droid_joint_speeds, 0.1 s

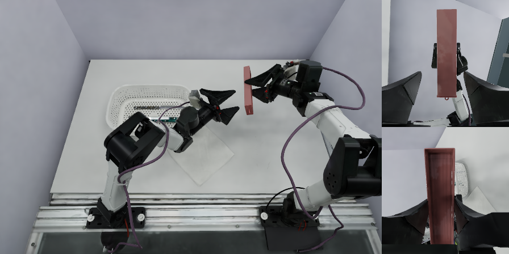R joints -2 89 63 -3 -44 61, 414 -178 232, 65 67 -36, -15 -35 -92, 46. L joints -44 120 57 71 5 -110, 366 -113 207, 65 -75 14, 17 32 93, 83. Camera -114 43 856, 50 -1 -87, -1 -100 0

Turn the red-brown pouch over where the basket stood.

[0.00, 0.01, 0.01, -0.01, 0.00, 0.00, 0.98, 0.01, 0.00, 0.00, -0.02, 0.02, 0.00, 0.01]
